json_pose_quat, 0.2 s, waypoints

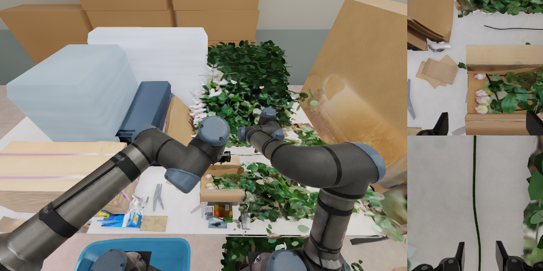R 639 -362 73, 0 0 -100, 100 -2 0, 37. L 332 -45 374, 34 1 -94, 1 -100 0, 87. Camera -54 -23 947, 68 1 -73, 1 -100 0
{"right": {"position": [0.639, -0.362, 0.073], "rotation": [0.002, 0.715, 0.699, 0.000], "gripper": 0.037}, "left": {"position": [0.332, -0.045, 0.374], "rotation": [0.002, -0.985, -0.007, -0.171], "gripper": 0.087}}

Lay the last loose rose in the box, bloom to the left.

{"right": {"position": [0.638, -0.362, 0.068], "rotation": [0.001, 0.715, 0.699, -0.001]}, "left": {"rotation": [0.003, -0.985, -0.007, -0.171], "gripper": 0.088}}
